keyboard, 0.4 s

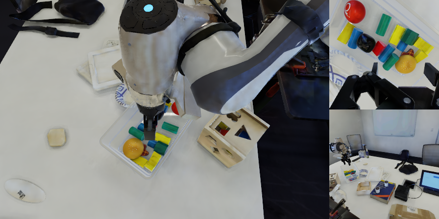R -42 482 209, -6 100 2, -2 2 -100, 83. Camera 647, -1 89 45, 100 1 0

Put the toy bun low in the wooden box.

> a29 f15 s26 q14 j7 x1
